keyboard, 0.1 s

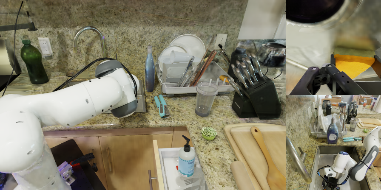R -384 754 1037, -55 78 30, -48 0 -87, 64. Camera 612, 0 54 84, 100 0 0

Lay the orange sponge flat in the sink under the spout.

> x40
